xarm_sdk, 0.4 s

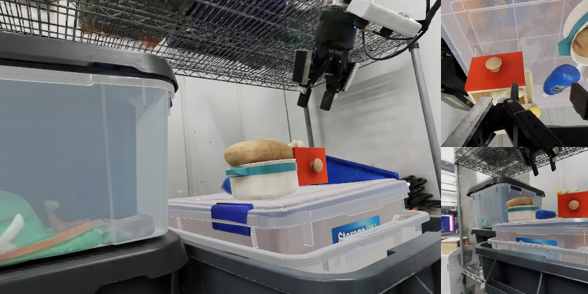R 627 -85 425, 53 3 -85, 2 100 5, 60. Camera 267 334 291, 87 -47 13, -46 -88 -9
arm.set_servo_cartesian([627.1, -85.0, 424.6, 176.4, 31.7, 176.8])
arm.set_gripper_position(578)

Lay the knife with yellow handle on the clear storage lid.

arm.set_servo_cartesian([690.5, -83.5, 444.2, 178.8, 38.7, 176.1])
arm.set_gripper_position(439)
